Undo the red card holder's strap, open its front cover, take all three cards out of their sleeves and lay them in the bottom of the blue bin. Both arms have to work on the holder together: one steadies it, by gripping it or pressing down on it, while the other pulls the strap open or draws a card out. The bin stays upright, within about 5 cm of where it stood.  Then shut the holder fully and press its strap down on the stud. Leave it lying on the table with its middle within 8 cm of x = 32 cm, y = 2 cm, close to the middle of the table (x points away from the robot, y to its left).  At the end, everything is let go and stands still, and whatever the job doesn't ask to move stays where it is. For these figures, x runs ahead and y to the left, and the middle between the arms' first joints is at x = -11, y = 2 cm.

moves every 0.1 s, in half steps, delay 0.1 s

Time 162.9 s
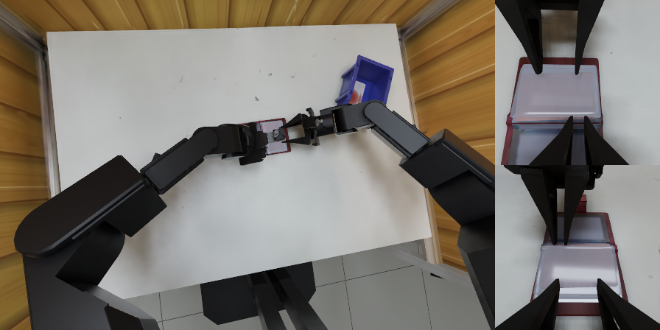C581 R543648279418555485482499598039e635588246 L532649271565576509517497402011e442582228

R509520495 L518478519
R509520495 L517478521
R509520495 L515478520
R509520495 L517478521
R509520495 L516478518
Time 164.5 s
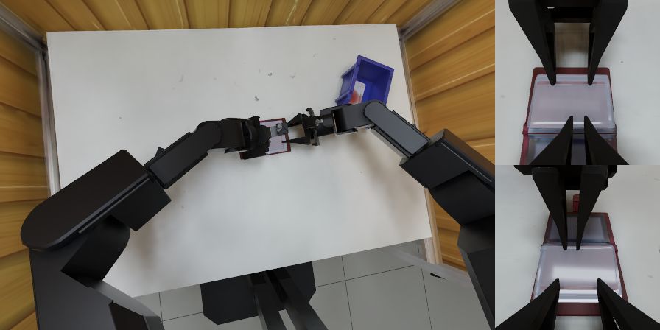C581 R543648279418555485482499598039e635588246 L534648275566574512518500402011e444582230

R507520495 L500524488
R507520495 L493520489
R507520495 L489520488
R507520495 L484520488
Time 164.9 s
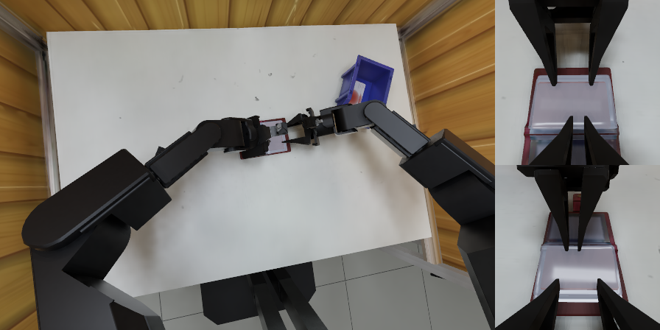C581 R543648279418555485482499598039e635588246 L534648275567574512517501401011e444582230

R507520495 L480520487
R507520495 L476520485
R507520495 L480520485
R509520495 L488518484
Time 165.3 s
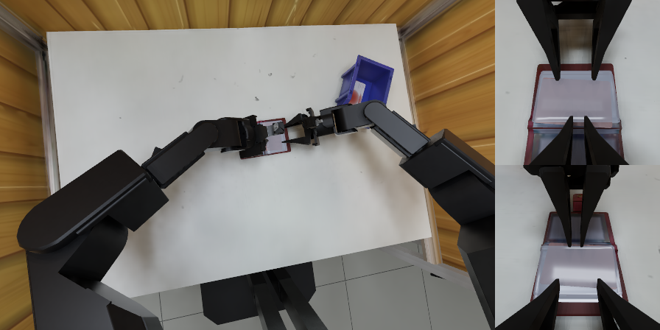C581 R543648279418555485482499598039e635588246 L532648276566574513518502402011e443581229

R509520493 L494516483
R507520493 L496516483
R509520495 L496514485
R507520495 L497510490
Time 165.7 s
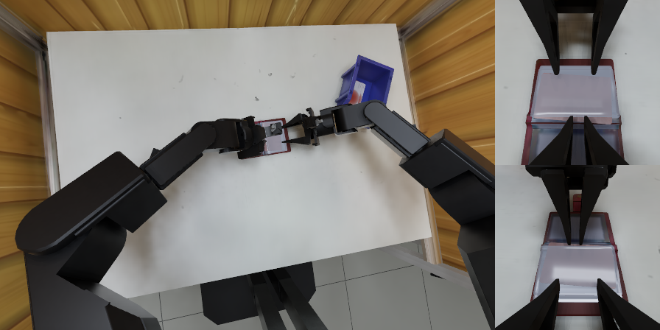C581 R543648279418555485482499598039e635588246 L531650275566574513518501402011e442582228

R507520495 L499506494
R509520495 L501504496
R509520493 L501502496
R509520495
R507520493
R507520495
R509520493 L490494499
R509520495 L480486499
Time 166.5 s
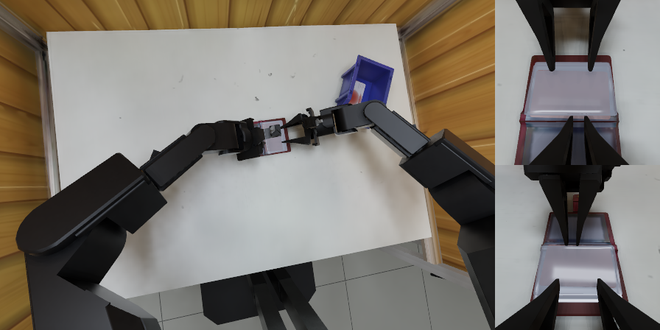C581 R543648279418555485482499598039e635588246 L530650274566574512518500402011e442582228

R507520495 L484464502
R509520493 L495444505
R509520493 L507450509
R509520495 L510460516505502495500
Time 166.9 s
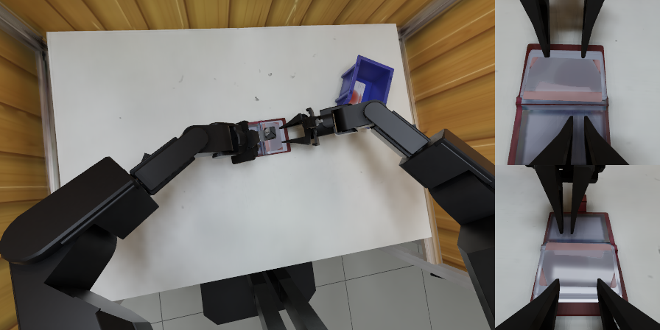C581 R543648279418555485482499598039e635588246 L527649271565576510518498402011e439581226

R509520495 L520472519
R509520495 L529474522
R509520495 L535474525
R509520495 L541470524505502497500
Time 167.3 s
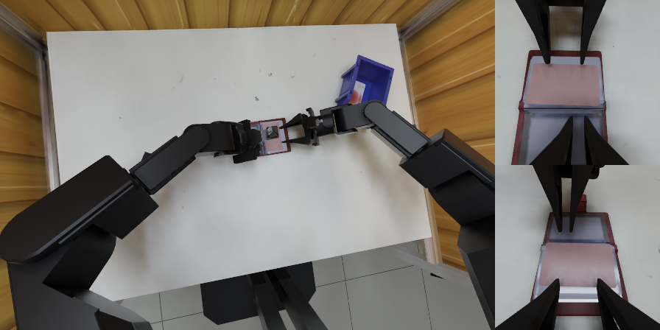C581 R543648279418555485482499598039e635588246 L529647271565575509517497401011e440580227

R509520495 L533472525
R509520495 L521480525
R509520495 L517488525
R509520495 L519492523
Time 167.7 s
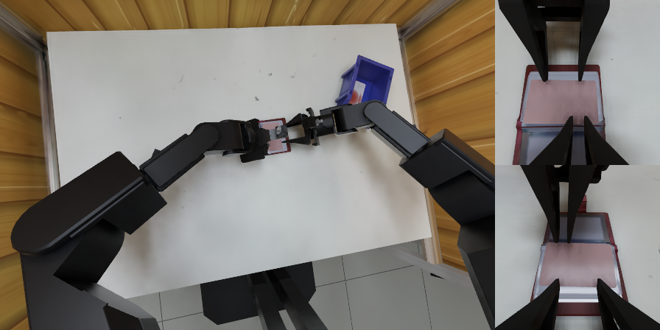C581 R543648279418555485482499598039e635588246 L533647272565575509516498401011e443581229

R509520495 L521494521
R509520493 L518492517
R509520495 L510492514
R509520495 L508490513
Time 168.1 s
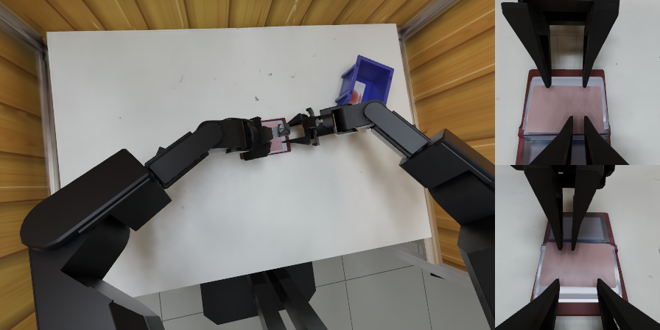C581 R543648279418555485482499598039e635588246 L534647274566575510517498401011e444581230

R509520493 L508488513
R509520493 L508488513
R509520495 L508488513
R509520495 L507490509
R509520495 L505490509
R509520495 L501492508
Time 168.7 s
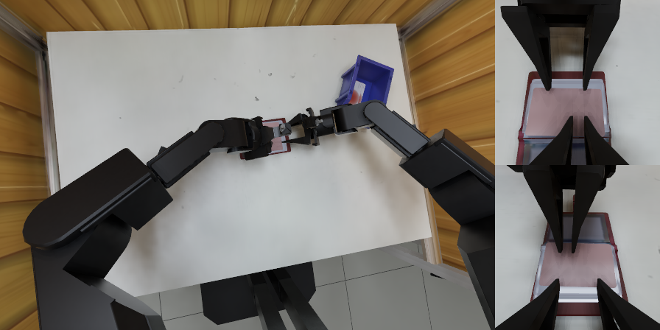C581 R543648279418555485482499598039e635588246 L535647274566575510517498401011e445581230

R509520493 L501492508
R509520495 L501494506
R509520495 L501496504
R509520493
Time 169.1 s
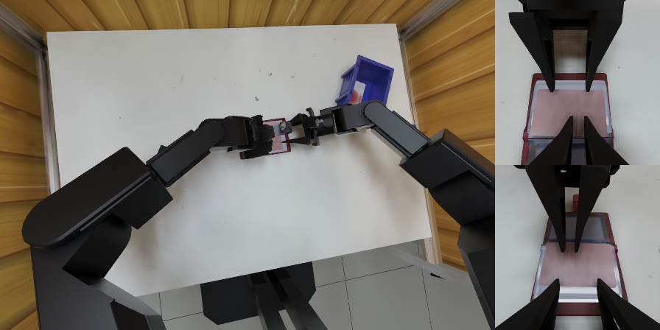C581 R543648279418555485482499598039e635588246 L535646275566575510517499401011e445581231

R509520495
R509520493
R509520493 L500508500
R509520493 L498516500
R509520493 L498522498
R509520495 L499526494
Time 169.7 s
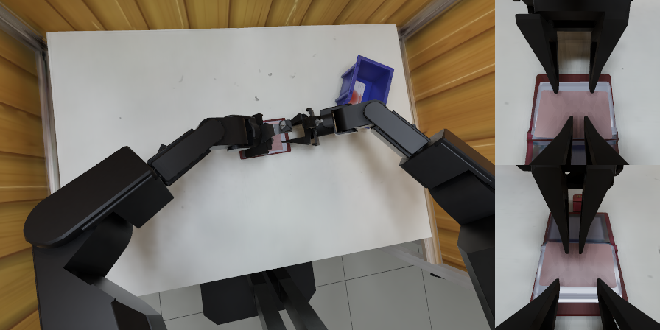C581 R543648279418555485482499598039e635588246 L535647277566574512518500402011e445581231

R509520495 L500528488
R509520495 L500530486
R509520495 L500526484
R509520493 L501524480
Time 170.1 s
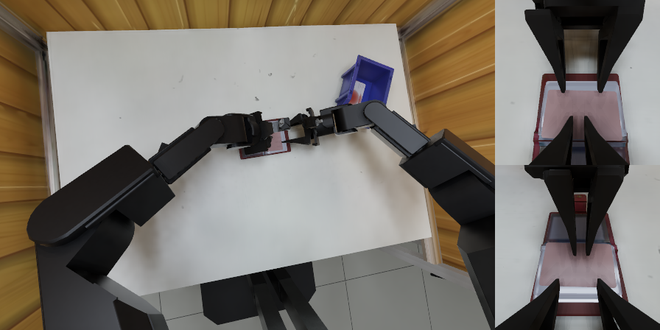C581 R543648279418555485482499598039e635588246 L535647278566574514518502402011e446581231

R509520495 L497522479
R509520495 L493522479
R509520493 L487524476
R509520493 L483524477
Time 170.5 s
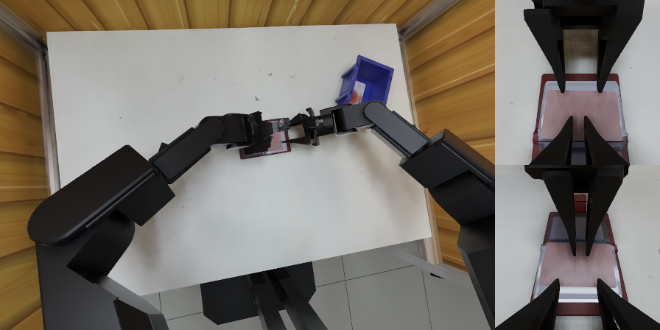C581 R543648279418555485482499598039e635588246 L535647278567573513518502402011e446581231

R507520493 L479524477
R509520495 L475524476
R509520493 L473524476
R509520493 L473524476
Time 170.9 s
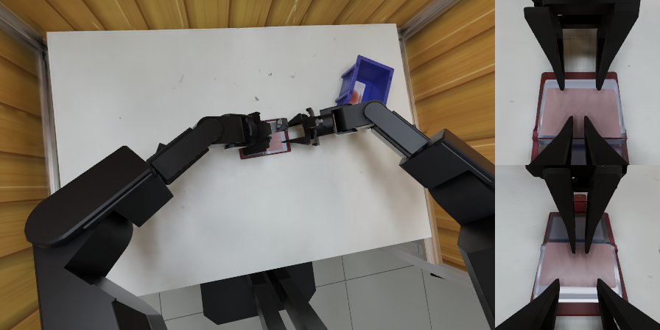C581 R543648279418555485482499598039e635588246 L534647278568573513517502402011e445581231

R509520493 L475524476
R509520493 L485522478
R509520493 L493520477
R509520493 L495520477
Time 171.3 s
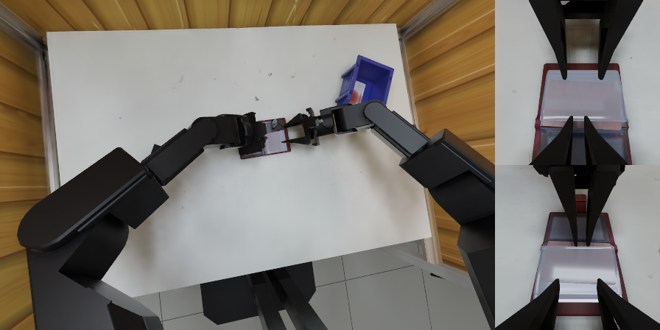C581 R543648279418555485482499598039e635588246 L531648278567573514518502402011e444581230

R509520493 L495520477
R509520495 L495520477
R509520493 L495516481
R509520493 L494510487
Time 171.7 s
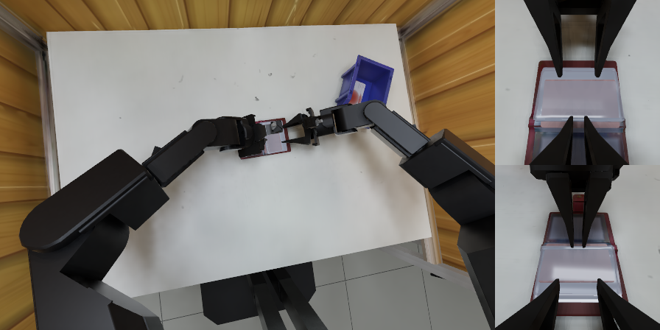C581 R543648279418555485482499598039e635588246 L531649276567573513518501402011e443582229

R509520493 L495510489
R509520493 L497510492
R509520495 L499508494
R509520495 L499508494
R509520493 L499508494
R509520493 L496508497
R509520493 L495506503
R509520493 L494506501
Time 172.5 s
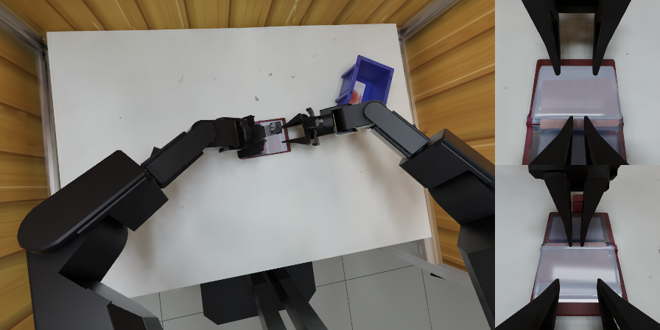C581 R543648279418555485482499598039e635588246 L531649276567573512518500402011e443582229

R509520493 L490506501
R509520493 L488504502
R509520493 L484506502
R509520493 L486506502
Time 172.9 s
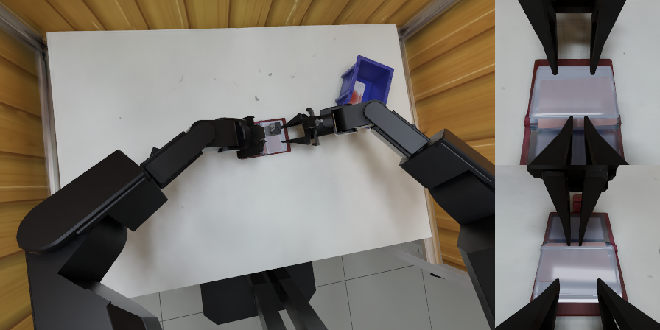C581 R543648279418555485482499598039e635588246 L531649275567573511517500401011e443582229

R509520495 L487506504
R509520493 L489506505
R509520493 L489504505
R509520493 L489504505
R509520493 L489504505
R509520493 L489504505
R509520493 L489504505
R509520493 L495504503
R509520493 L500504500
R509520493 L502488500
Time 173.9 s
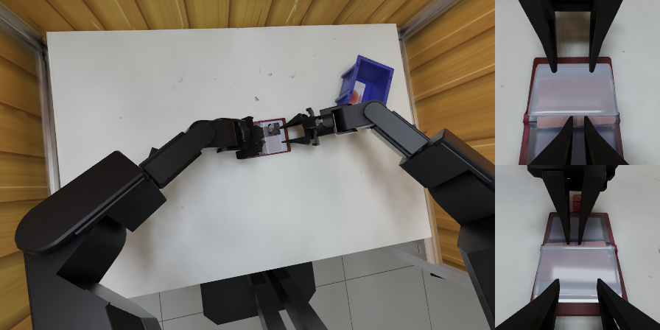C581 R543648279418555485482499598039e635588246 L530650275567573511517500401011e442581228

R509520493 L502474498
R509520493 L500460502
R509520493 L501448506
R509520493 L519448507505500495500
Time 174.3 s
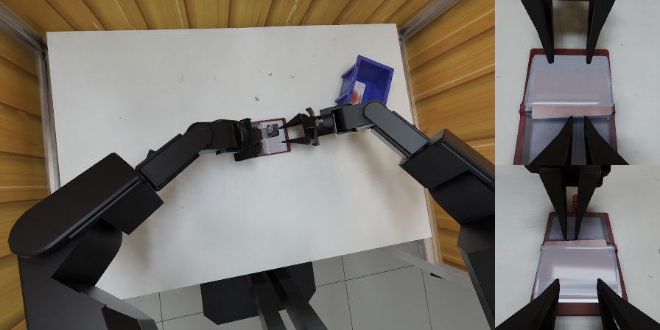C581 R543648279418555485482499598039e635588246 L527650272564577509518497402011e441581228

R509520493 L533452509507502493500
R509520493 L533458507507502493500
R509520493 L531462508507500493500
R509520493 L529464508505502493500
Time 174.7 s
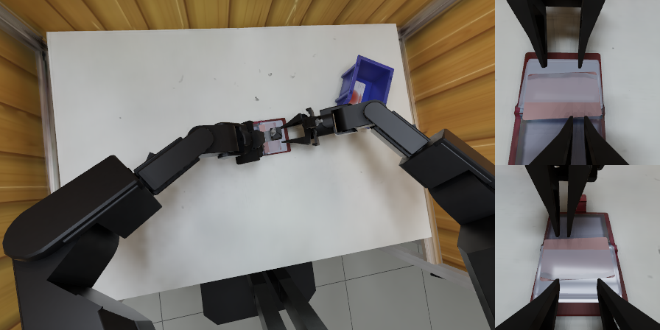C581 R543648279418555485482499598039e635588246 L530647271564576510518498402011e440581227

R509520493 L525472510505502493500
R509520493 L523478511505500495500
R509520493 L523484509505500495500
R509520493 L525482508503502492500
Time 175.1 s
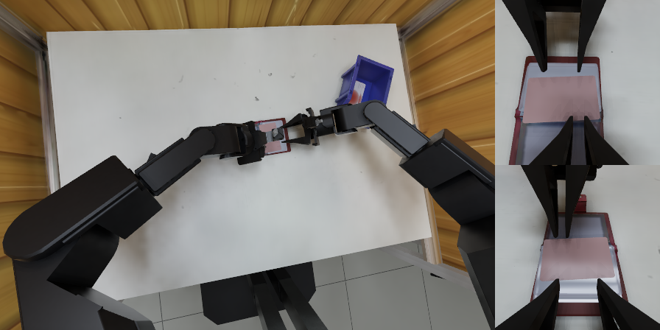C581 R543648279418555485482499598039e635588246 L530647271564576511518499402011e440581227

R509520493 L525480506503502492500
R509520493 L523478511503500494500
R509520493 L523478509503502494500
R509520493 L523478509503502494500
R509520493 L523476511503500492500
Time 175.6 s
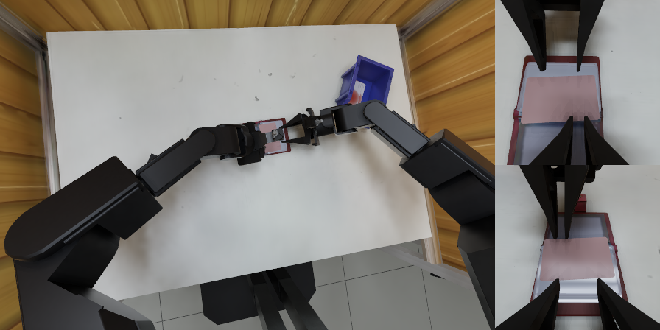C581 R543648279418555485482499598039e635588246 L530648271564576511518499402011e440581227

R509520493 L519480511503500494500
R509520493 L509484507
R509520493 L505486509
R509520493 L503492505
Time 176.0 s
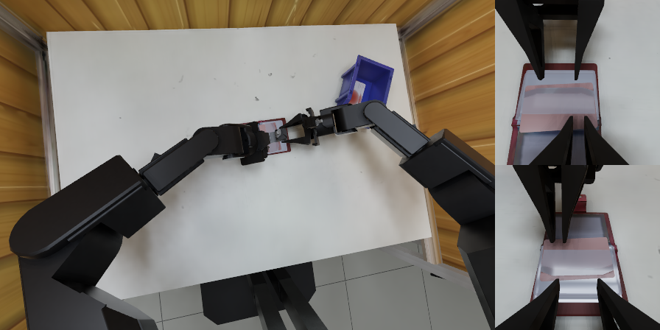C581 R543648279418555485482499598039e635588246 L532646271565575511517499402011e441581228

R509520493 L504494503
R509520493 L504494503
R509520493 L504496503
R509520493
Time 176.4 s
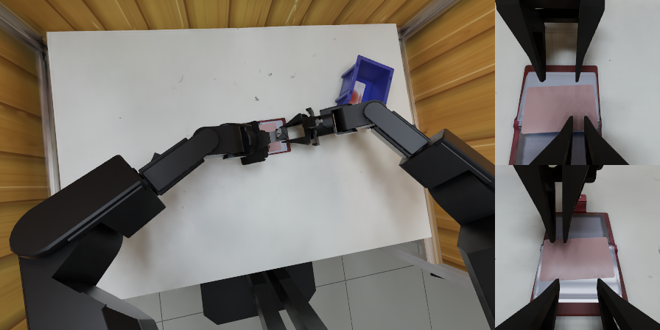C581 R543648279418555485482499598039e635588246 L533646271566575511517499402011e441581228

R509520493
R509520493
R509520493
R509520493 L498506502
R509520493 L498516502
R509520493 L496524501
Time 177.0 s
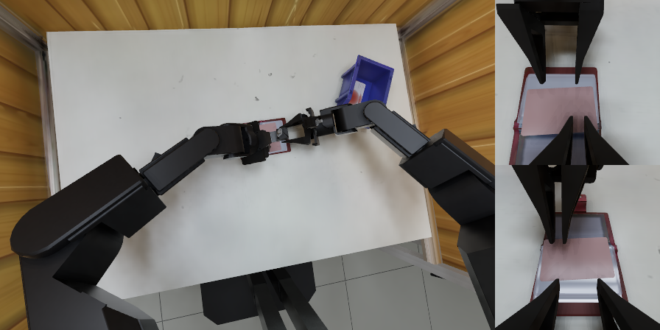C581 R543648279418555485482499598039e635588246 L534646271567574511517499401011e442581228

R509520493 L494532499
R509520493 L490536501
R509520493 L490536499
R509520493 L493532495
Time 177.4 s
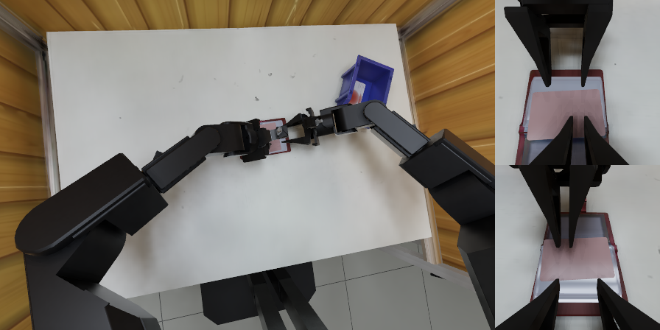C581 R543648279418555485482499598039e635588246 L534647273567573513518501402011e442582228

R509520493 L493528489
R509520493 L488526486
R509520493 L484526488
R509520493 L477526489
